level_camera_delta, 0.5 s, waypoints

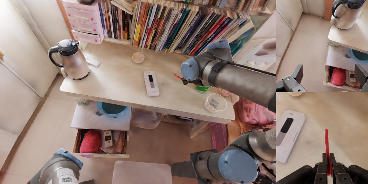R 326 629 477, -26 79 56, 91 1 42, 7. L -454 355 246, -6 88 47, 98 -2 18, 88. Camera 770, 6 86 51, 100 -7 0

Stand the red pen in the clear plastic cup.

R624443381446504476493 L500500500500500500501
